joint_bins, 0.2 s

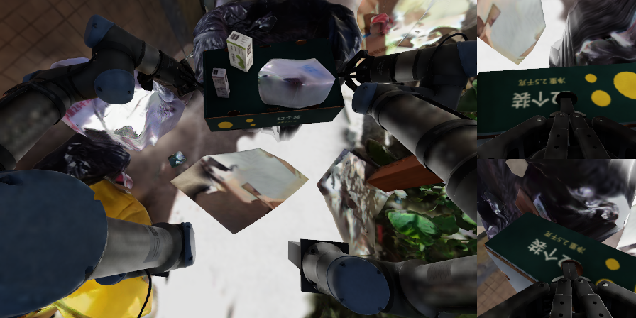R joints -95 -107 -112 -22 130 76, 616 -314 628, 41 61 -67, -80 -11 -59, 1. L joints -75 -96 -112 -61 54 -81, 551 154 625, 16 -57 -81, 99 13 11, 0. Camera 112 -42 1200, 31 7 -95, 8 -100 -5

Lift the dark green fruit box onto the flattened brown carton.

132 140 103 145 133 136 4 143 140 113 114 123 154 0
